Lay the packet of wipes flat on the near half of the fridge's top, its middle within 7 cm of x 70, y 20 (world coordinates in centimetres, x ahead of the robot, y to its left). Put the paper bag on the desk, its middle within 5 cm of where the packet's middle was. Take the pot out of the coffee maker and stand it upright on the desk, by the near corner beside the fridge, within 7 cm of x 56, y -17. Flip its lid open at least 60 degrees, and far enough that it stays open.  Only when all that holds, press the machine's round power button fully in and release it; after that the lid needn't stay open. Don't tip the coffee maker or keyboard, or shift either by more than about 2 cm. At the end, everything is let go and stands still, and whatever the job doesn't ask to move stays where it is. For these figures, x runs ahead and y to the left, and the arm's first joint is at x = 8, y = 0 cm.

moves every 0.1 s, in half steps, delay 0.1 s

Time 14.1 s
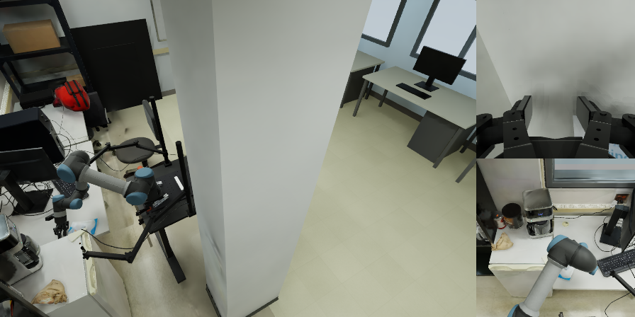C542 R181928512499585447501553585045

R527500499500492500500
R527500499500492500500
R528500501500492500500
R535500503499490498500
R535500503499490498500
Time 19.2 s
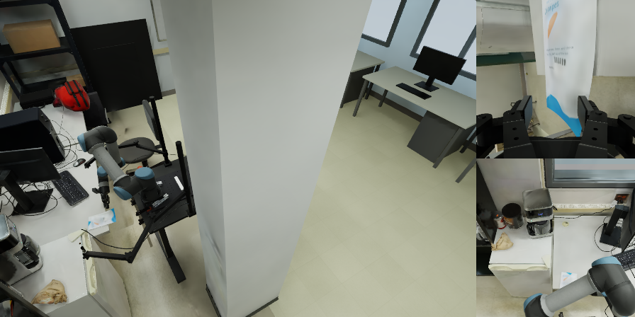C542 R244919577527543414487590541045

R522506528488500501500
R506504508
hold
hold
hold
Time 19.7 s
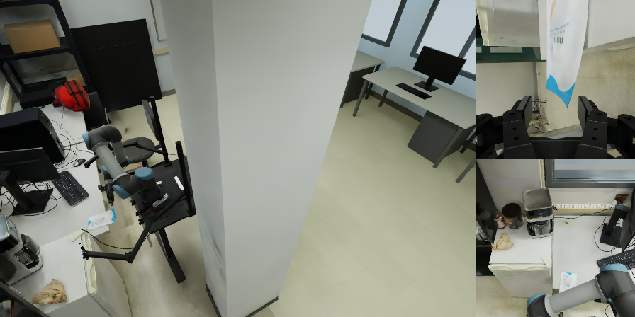C542 R246920581527539412486592536045

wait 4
R502512496
R504522492
R504532489
R501530489
R502526483
R504520476
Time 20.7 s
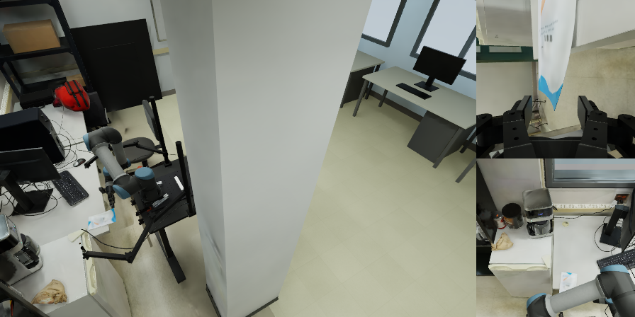C542 R247926579527539412486592536045

R508518471
R509518470
R509518470
R508514471
R505508481500500500460
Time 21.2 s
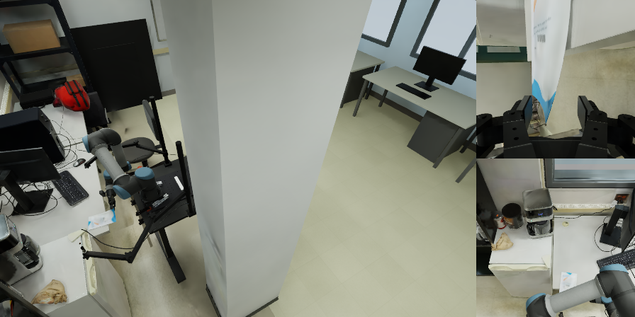C542 R249930573527539412486592536045

R503502490500500500460
R502500496500500500460
R502500496500500500470
R500500497500500500484
R500500497500500500489
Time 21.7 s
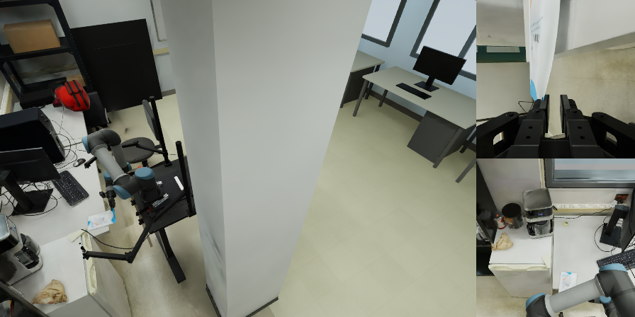C542 R249930572527539412486592536011

R499500498500500500490
R500500500500500500490
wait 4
R500478500
R500456500
R498428501
R498416501
R509410493
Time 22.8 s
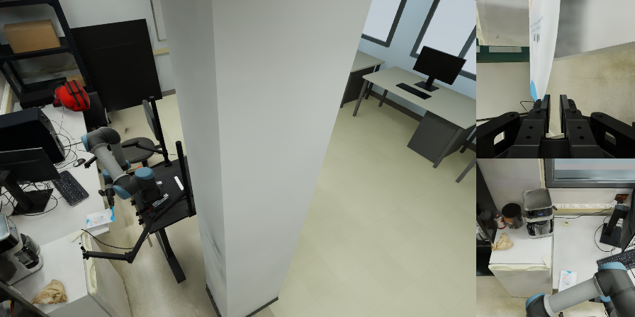C542 R249920572527539412486592536010

R521410481
R532398470
R537386466
R546380461
R552384457500502500490
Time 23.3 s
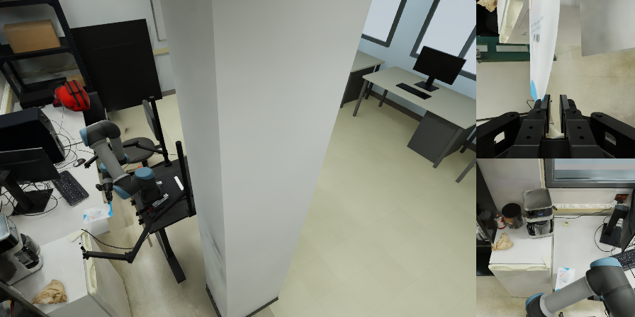C542 R257894565527539412486592536010

R560392450500506500490
R567398445500510500490
R570402443500512500490
R570402440500512500490
R568404441500512500490
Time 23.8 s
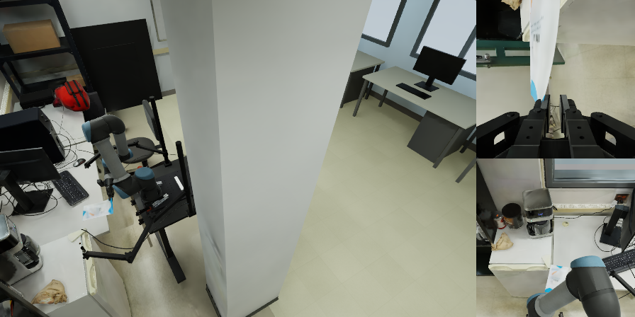C542 R272872552521538410489592537010

R568404441501512502490
R562414449501510502490
R555424454501508502490
R533458474
R514482489
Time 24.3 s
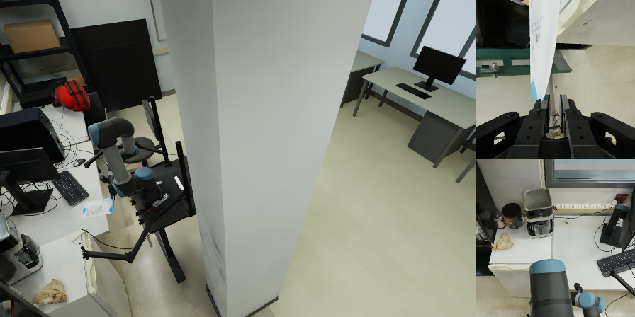C542 R284856543515539409491592538010

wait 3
R497502500502500499490
R482512499506498498490
R460526498512494496490
R434540491518490496490
R415550475520488497490
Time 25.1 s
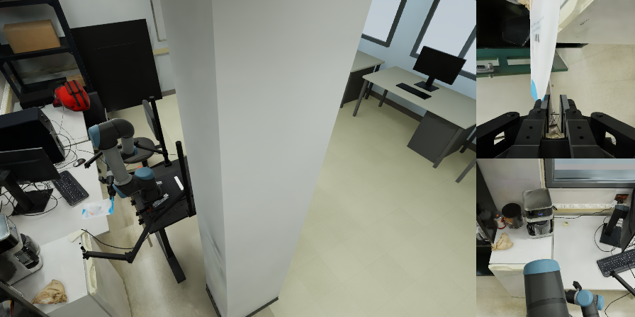C542 R278860542518544412491590543010

R395558453520486500490
R384564426520486502490
R379566394518486504490
R388564359515486506490
R403560330509484505490
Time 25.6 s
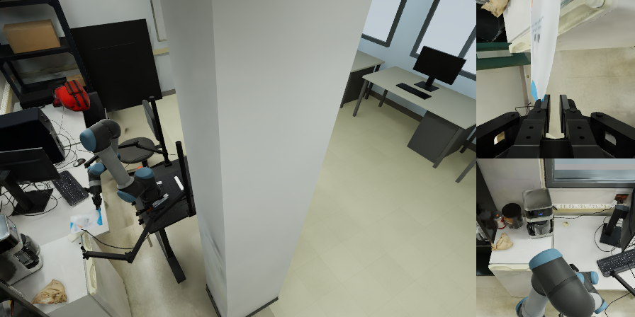C542 R251875520527558423483582555010

R425556310503484508490
R451550305499484506490
R478542309497486505490
R498534332495486504490
R509524369494490502490
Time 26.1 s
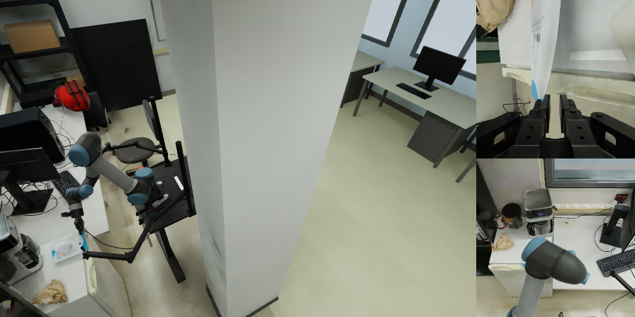C542 R243885483532559426474581553010

R510516419496492501490
R506506462
R501502489
hold
hold
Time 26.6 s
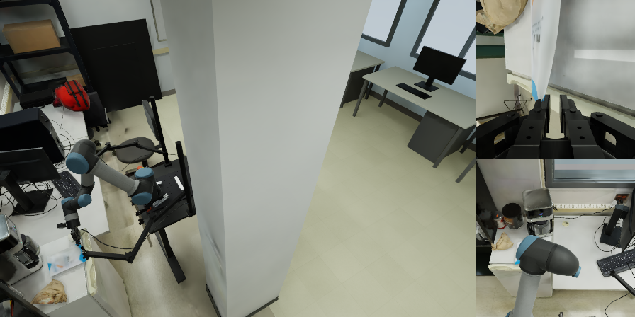C542 R244887472535558426472582550010

hold
R499506498
R500512500
R500514500500500500517
R500510500500500500517
R500508500500500500517
R500508500500500500510
R497506502
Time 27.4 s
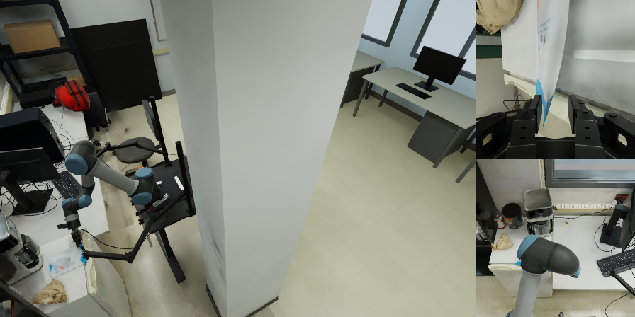C542 R244889472535557426472582550027

R497504505
R492502516
R490502526
R486502531
R485498530
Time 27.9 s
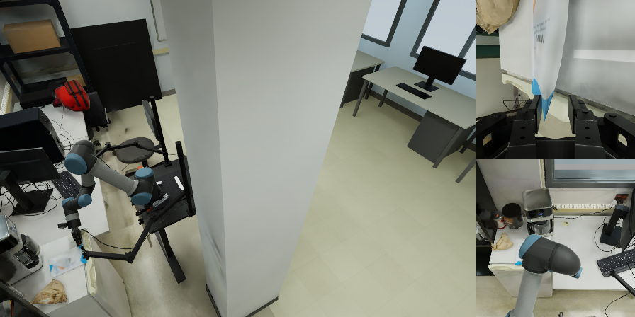C542 R243890476535557426472582550027

R485494530
R483492531
R487494523
R487470523
R488444524
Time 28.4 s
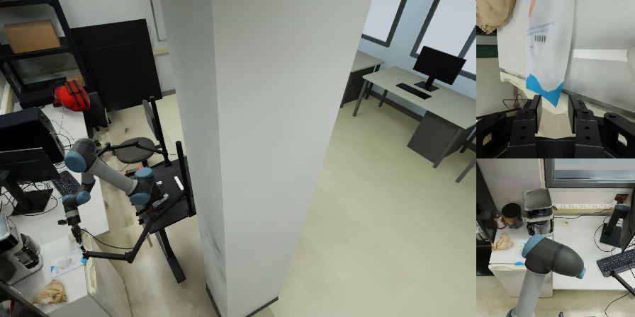C542 R240888481535557426472582550027

R497424500508508504529
R513426467515516503529
R527430443521522504540
R528430442521522504540
R520456464512512503535
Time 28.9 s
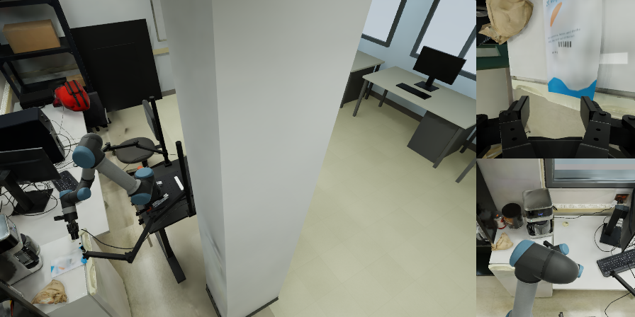C542 R243871474524566429477575562067

R510480484506506501524
R501500502500500500513
hold
hold
hold
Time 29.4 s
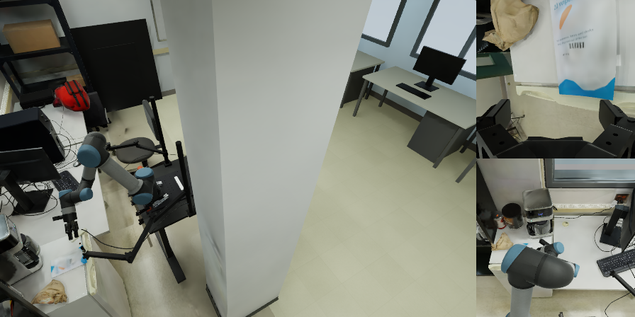C542 R244870473523567430478574564085

R502500499
R500504490506500498500
R500510477512500496500
R496518462519500495500
R496522450522502496500
R494526437528506496500
R495526425530508497500
